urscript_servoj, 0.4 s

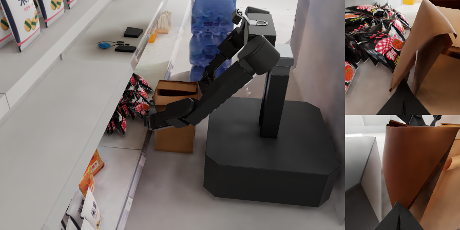R joints -13 54 60 -61 -3 37 -64, 252 -296 242, 23 96 -18, 97 -24 -1, 0. L joints 44 -7 -72 31 26 -37 23, 499 -49 241, 27 -90 -34, -96 -29 0, 0. Camera 155 1563 1371, 12 -82 -56, -99 -14 0
servoj([-0.2208, 0.9343, 1.0483, -1.0664, -0.0497, 0.6385, -1.1184]) # right
rq_move(255) # right
servoj([0.7626, -0.1191, -1.2651, 0.5425, 0.4463, -0.6434, 0.4059]) # left
rq_move(255) # left

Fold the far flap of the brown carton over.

servoj([-0.1486, 0.9972, 1.0228, -1.2174, -0.1095, 0.6004, -1.0437]) # right
servoj([0.7735, -0.1046, -1.2684, 0.5197, 0.4418, -0.6471, 0.4178]) # left
